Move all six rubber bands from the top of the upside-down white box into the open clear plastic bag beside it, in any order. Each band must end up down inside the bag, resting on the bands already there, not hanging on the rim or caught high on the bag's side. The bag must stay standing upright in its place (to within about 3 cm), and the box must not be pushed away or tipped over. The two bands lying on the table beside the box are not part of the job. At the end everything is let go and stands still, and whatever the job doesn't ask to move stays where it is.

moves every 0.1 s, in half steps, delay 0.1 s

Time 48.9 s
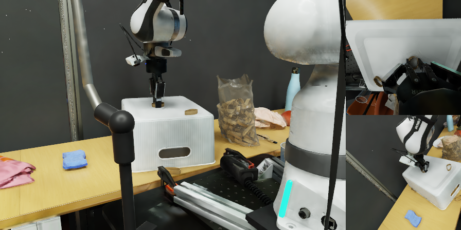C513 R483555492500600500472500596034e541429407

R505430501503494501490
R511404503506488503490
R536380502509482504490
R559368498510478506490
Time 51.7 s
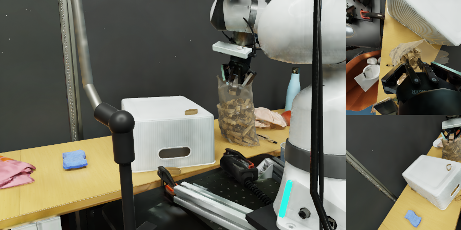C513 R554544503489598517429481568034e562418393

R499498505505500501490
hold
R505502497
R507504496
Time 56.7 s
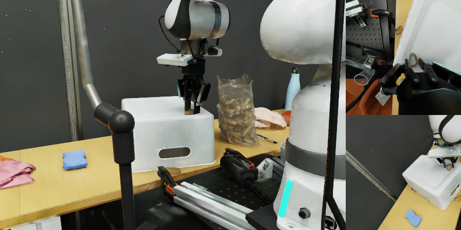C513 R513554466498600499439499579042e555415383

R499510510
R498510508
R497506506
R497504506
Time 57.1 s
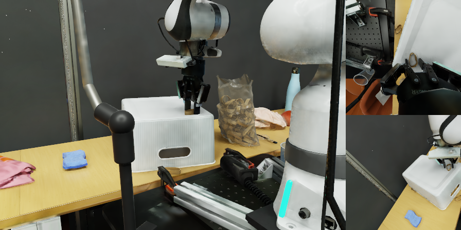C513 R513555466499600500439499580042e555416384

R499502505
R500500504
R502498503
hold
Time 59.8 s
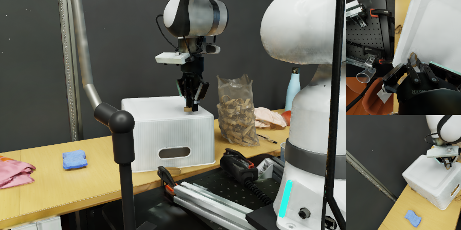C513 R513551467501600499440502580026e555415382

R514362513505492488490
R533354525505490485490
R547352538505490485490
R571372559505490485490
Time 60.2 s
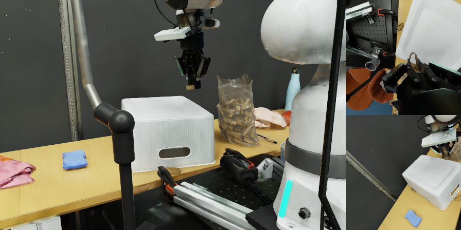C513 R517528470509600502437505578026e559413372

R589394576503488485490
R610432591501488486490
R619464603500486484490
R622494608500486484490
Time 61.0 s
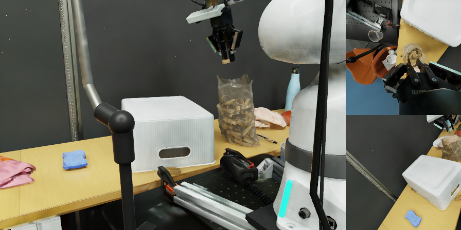C513 R551516493526596506434513574026e561414379

R551620561499490498490
R532618544501490502490
R523612533501490502490
R520596523502492503490
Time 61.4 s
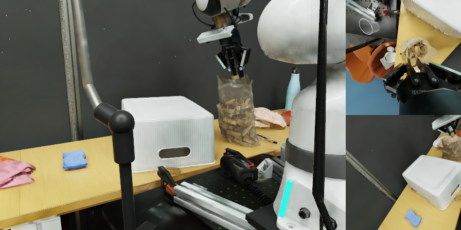C513 R558532499527596505433515572026e560417389

R517582518502494503490
R513564515502494503490
R510550513504494502490
R504534511504496502490
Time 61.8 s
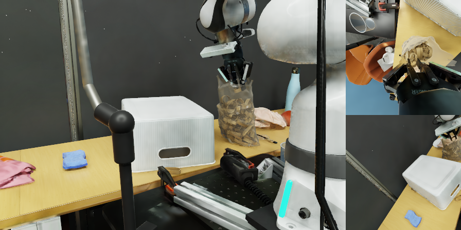C513 R561542501528596505432516571026e560419395

R501522509505496504490
R500514507505496504490
R500512507505496504490
R501512506504496502490
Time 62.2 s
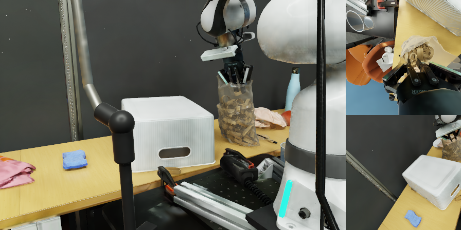C513 R561543501527596505431516571026e560420396

R501512506
R502510503
R499508503
R498504501
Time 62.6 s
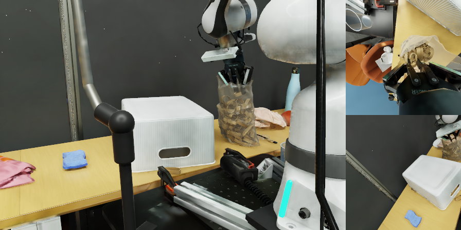C513 R561545502527596507431514571026e560420397

hold
hold
hold
hold
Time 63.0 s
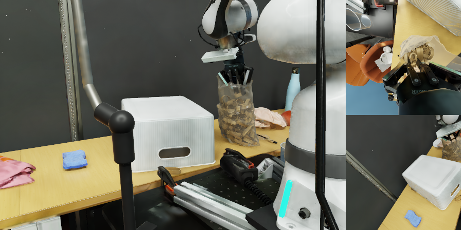C513 R561545502526596507430514570026e560420397

hold
hold
hold
R500498500500502500514
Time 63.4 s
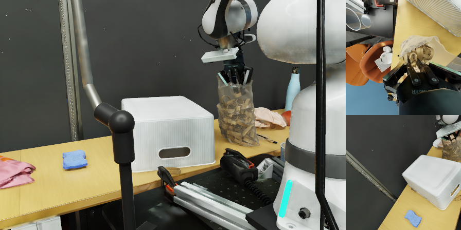C513 R561545502526596507430514570026e560420397

R500498500500502500508
R500498500500502500508
hold
hold
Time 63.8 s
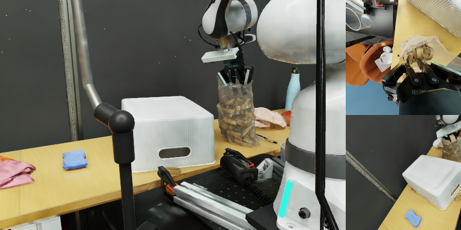C513 R561545502526596507430514570033e560420397

hold
hold
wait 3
R495478499
R489456497
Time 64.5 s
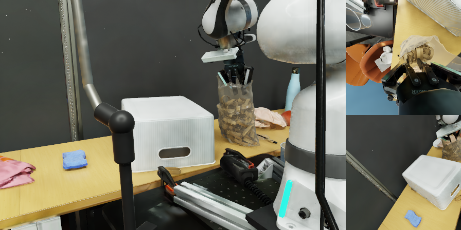C513 R561545502526596508430514570033e560419396

R480428493
R473406485
R467398482
R466396480
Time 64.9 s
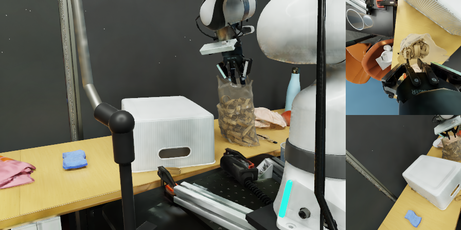C513 R559534503527596509431513571033e560418392

R467408479498498504540
R470420480495498503540
R475436480495496503540
R477448483495496503540
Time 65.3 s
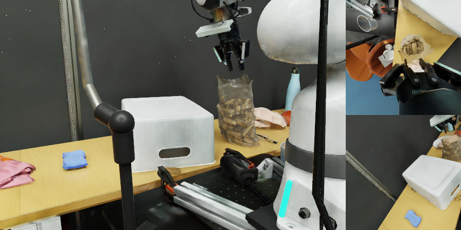C513 R555520501528596509432513572055e560416386

R481470488495496503532
R486486487493496504523
R489496488493496504513
R490500490493496504500
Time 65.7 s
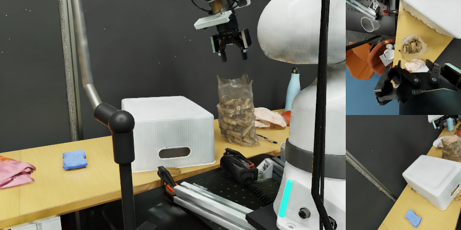C513 R554516501527596509431513572088e561415383

R491500492495496503500
R491500492495498503500
R492500493
R495500496
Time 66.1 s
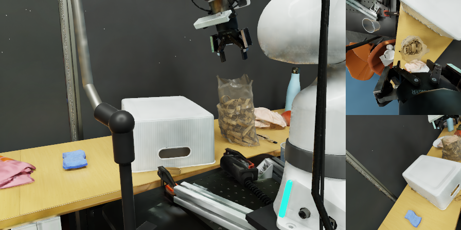C513 R553516500526596508431513571087e560415383

hold
hold
hold
hold
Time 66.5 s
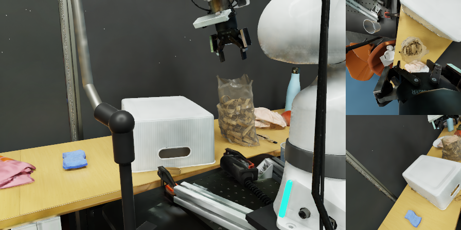C513 R553516499526596507430514571087e560415383

hold
hold
hold
hold
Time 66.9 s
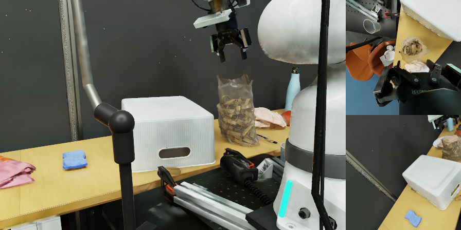C513 R553516499526596507430514571087e560415383

hold
hold
hold
hold
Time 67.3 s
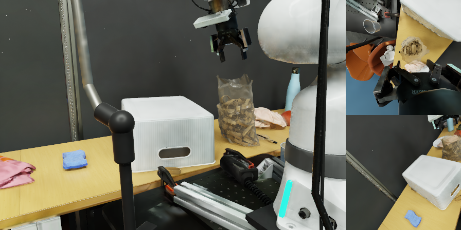C513 R553516499526596507430514571087e560415383

hold
hold
hold
hold
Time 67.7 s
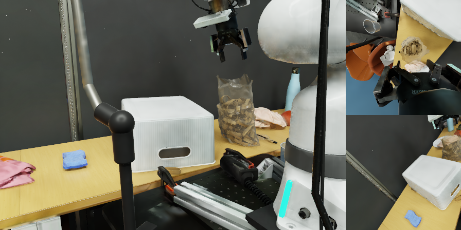C513 R553516499526596507430514571087e560415383

done
